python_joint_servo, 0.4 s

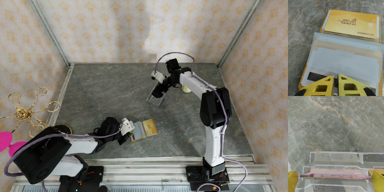R joints 19 123 100 -42 -26 -39, 457 -69 88, 22 54 -81, 90 -43 -4, 84. L joints -34 81 13 30 17 16, 212 72 20, 40 -69 -60, -87 -49 -2, 0. Camera -100 21 829, 56 -2 -83, 0 -100 2
right.servo_j([0.328, 2.143, 1.745, -0.734, -0.451, -0.679])
right.gripper.move(0.084)
left.servo_j([-0.598, 1.415, 0.220, 0.516, 0.295, 0.283])
left.gripper.move(0.000)

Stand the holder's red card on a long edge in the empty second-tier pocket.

right.servo_j([0.329, 2.143, 1.744, -0.732, -0.450, -0.676])
right.gripper.move(0.093)
left.servo_j([-0.606, 1.422, 0.216, 0.476, 0.269, 0.262])
